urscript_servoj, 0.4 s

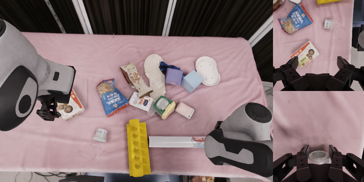R joints -2 -2 -18 -170 -19 160 40, 268 -347 33, -15 -5 -99, -99 -5 15, 43. L joints 1 -41 -1 -155 0 113 45, 327 253 296, -1 1 -100, -100 1 1, 85. Camera 164 4 845, 36 2 -93, 7 -100 1
servoj([-0.0295, -0.0330, -0.3193, -2.9642, -0.3334, 2.7969, 0.7003]) # right
rq_move(127) # right
servoj([0.0116, -0.7131, -0.0128, -2.6973, 0.0085, 1.9756, 0.7937]) # left
rq_move(0) # left

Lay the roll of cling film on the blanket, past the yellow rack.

servoj([-0.0334, -0.0187, -0.3288, -2.9680, -0.3722, 2.8196, 0.7187]) # right
rq_move(246) # right
